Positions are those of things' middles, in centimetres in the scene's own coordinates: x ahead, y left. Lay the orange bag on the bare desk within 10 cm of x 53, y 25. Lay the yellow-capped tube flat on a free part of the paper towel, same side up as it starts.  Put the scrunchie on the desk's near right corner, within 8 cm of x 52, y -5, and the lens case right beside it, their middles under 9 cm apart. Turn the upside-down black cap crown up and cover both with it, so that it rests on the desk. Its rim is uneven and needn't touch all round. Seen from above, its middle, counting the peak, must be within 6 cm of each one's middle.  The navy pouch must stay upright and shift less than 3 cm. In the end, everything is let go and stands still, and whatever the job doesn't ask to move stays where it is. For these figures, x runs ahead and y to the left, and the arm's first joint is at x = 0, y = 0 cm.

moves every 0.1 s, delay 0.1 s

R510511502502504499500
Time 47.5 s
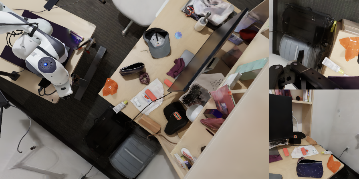C587 R413757264498597474542524587087e328668360

R520521504503508499500
R537539506505515498500
R551553509507520497500
R559563509509523497500
R562568508510524497500
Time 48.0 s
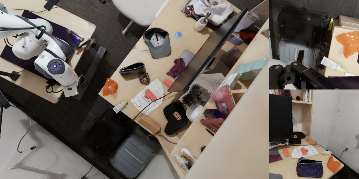C587 R423770268498598479557518580087e339663352

R562568506511525498500
R563567504510525498500
R562567503510524498492
R561567503509524497492
R555563503509522497490
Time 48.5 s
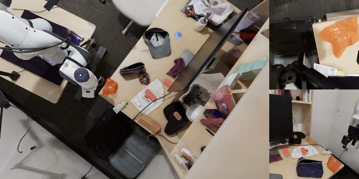C587 R442793272498600491578507562079e365659333

R550558502508520498495
R540546501506517498495
R533536500505514498500
R523521499503510499500
R515510499502507499500
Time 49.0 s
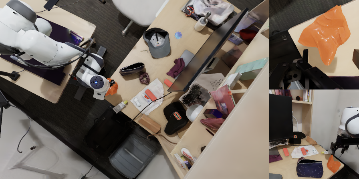C587 R454811273499600499588502547075e384663320

R511502499501505499500
R508499500501503498500
R507498501501503498500
R506499501
R505499500
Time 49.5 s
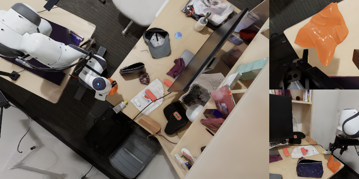C587 R456811273499600500590501544075e387665319

R503500500
hold
hold
hold
hold
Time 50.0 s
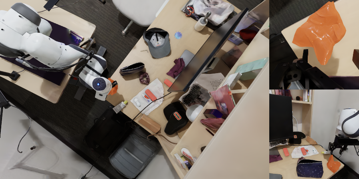C587 R457811273500600501590500543075e388665318

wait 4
R507507485500505501500
R514515471500511501500
R515529466500513501500
R514542465500513501500
R506553480500507501500
R500558494500501501500
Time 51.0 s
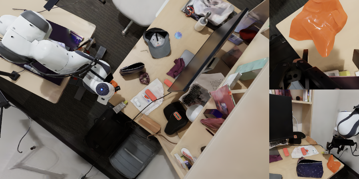C587 R461818265500600500594499533075e394670313

R498551500
R498542501
R501527499
R503516498
R503504497
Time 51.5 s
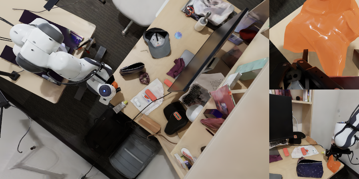C587 R460836265499600501595500532075e404679305

R502496498
R501494498
R500494499
R499495500
R498495501
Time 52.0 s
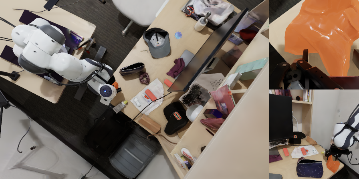C587 R461836265500600500595500532075e405680305

R498495501500499500460
R498495501500499500460
R498495501500499500460
R498495501500499500460
R497496501500499501460
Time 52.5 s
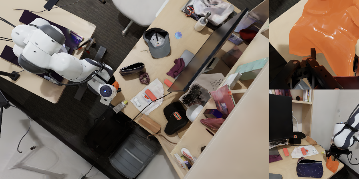C587 R462835264500600500595500532050e405680305

R496499502500499501460
R495501503501499501460
R495502502501499501460
R495502502501500501460
R496502502
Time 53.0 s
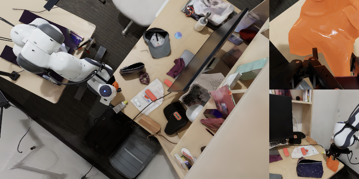C587 R461835265500600500594500533047e405679305

R497502501
R497502500
R498501500
R498501500
R499501500
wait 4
R499486499500500500490
R499470499
